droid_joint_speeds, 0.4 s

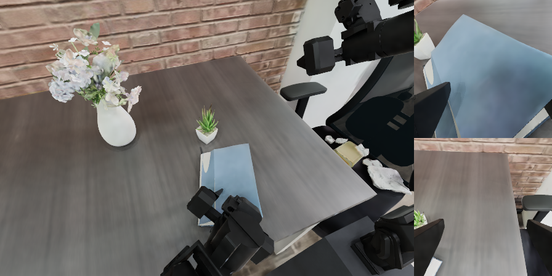R joints 0 69 74 -43 -1 -1, 354 -310 297, 78 1 -62, 1 -100 0, 86. L joints -71 102 34 35 -25 8, 201 -58 54, 64 -60 -48, -76 -55 -33, 86. Camera 44 81 520, 61 -25 -75, -37 -93 1

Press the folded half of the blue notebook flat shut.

[0.00, 0.00, 0.00, 0.00, 0.00, 0.00, 0.00, -0.07, 0.00, -0.01, -0.03, 0.00, 0.51, 0.00]
